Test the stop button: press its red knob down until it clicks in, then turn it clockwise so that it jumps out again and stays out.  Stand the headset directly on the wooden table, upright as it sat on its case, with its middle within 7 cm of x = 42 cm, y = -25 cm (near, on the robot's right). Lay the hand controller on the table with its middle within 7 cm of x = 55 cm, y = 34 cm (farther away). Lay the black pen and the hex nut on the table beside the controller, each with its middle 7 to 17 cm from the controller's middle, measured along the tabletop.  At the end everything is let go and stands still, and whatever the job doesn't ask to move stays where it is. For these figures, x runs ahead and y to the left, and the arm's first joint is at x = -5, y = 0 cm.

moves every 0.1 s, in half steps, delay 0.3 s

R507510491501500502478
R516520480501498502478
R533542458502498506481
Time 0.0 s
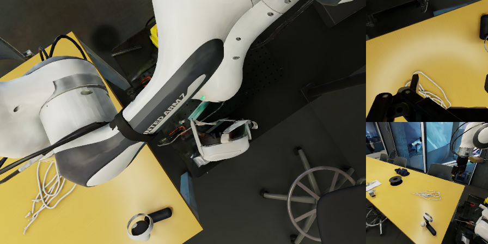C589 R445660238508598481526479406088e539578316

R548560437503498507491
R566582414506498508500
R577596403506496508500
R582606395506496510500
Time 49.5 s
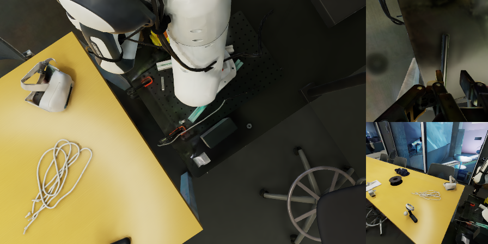C589 R446743325512599502531498405029e479575307

R490524502
R490518502
R491516499
R491514499
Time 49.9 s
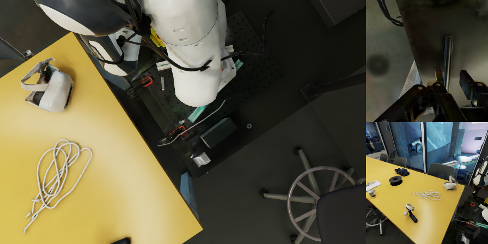C589 R446746326512599503531499405029e473577307

R493514499
R493514499
R495510498
R497506497
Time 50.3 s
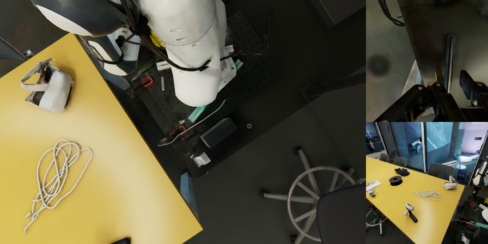C589 R445747326512599504530500405029e471578307

hold
hold
hold
hold
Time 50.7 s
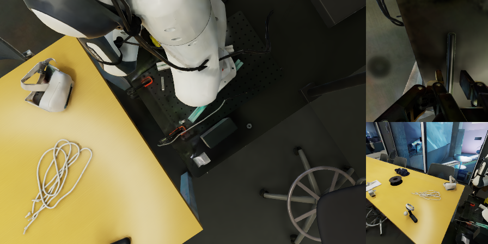C589 R445748326513599504529500404029e469579307

hold
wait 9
R504500500
R504500500
hold
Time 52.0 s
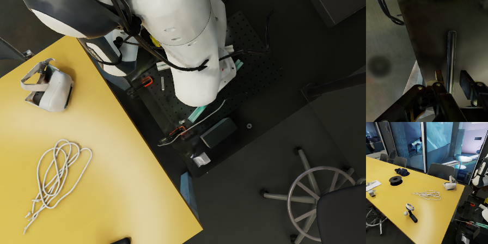C589 R444748326513599504529500404029e469579307

hold
hold
hold
R501500502500500500471
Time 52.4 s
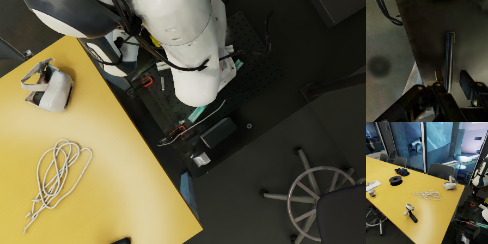C589 R445748326513599504529500404029e469579307

R501500502500500500471
R501500502500500500474
R501500502500500500484
R501500502500500500490
R501500502500500500491
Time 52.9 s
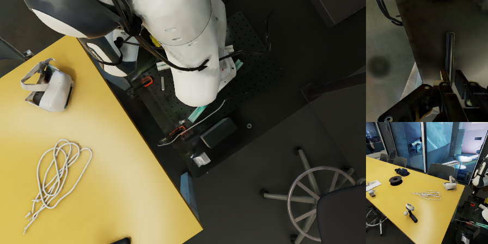C589 R445748326513599504529500404009e470579307

R501500502500500500491
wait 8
R495484498
R492466497
R487428490498496496491
R483396481498494494491
R478378457498494494491
R475372439498494494491
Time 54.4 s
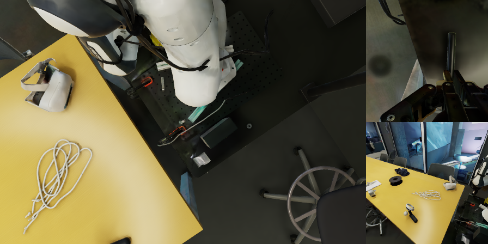C589 R444746327513599504529500404009e475577307

R481392397500496494491
R488414362500496494491
R496450328502496495491
R504476310502496495491
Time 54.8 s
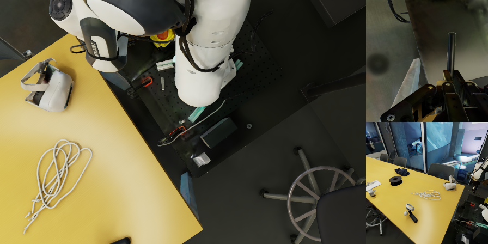C589 R440729321515599504534498406009e493571304

R508494304502496499491
R510504305501498502491
R507508307502498504491
R503512308500498504491
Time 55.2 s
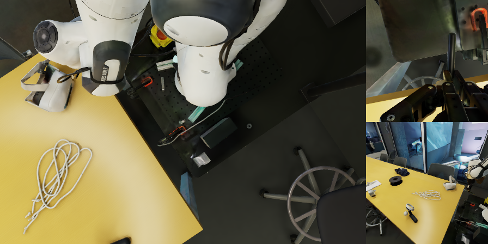C589 R438723296515599505539499408009e504569300

R500516305
R496520302500498500491
R494524297
R494528292498498496491
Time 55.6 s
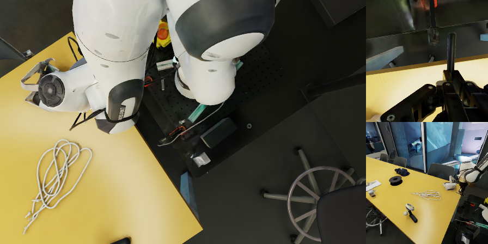C589 R440723269511599506543501410009e502569295

R498532291500498494491
R502534289500498494491
R505536288501500491491
R508536289502498490491
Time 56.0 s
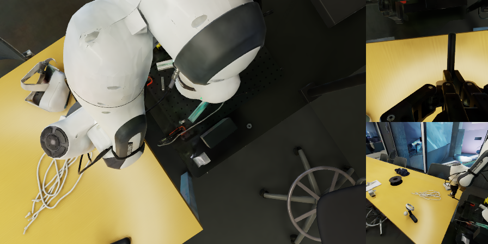C589 R439723242508599506547502412009e495571286

R511538292504498490491
R511540296505498491491
R513546311505498491491
R514552325507498491491
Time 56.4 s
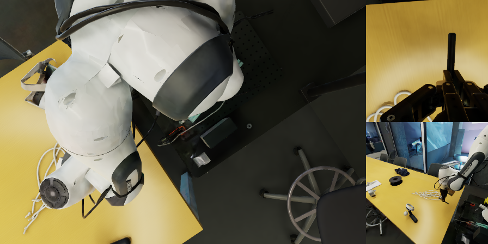C589 R438724214508600504550500413009e485575275

R515560353508500492491
R515564375508500492491
R518572402508500492491
R518576423506502493491
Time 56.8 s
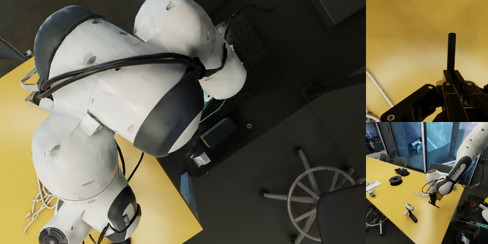C589 R437727190509600504553499415009e477583263

R519586442506502493491
R520596455507504495491
R520588464505504496491
R519580466506504498491
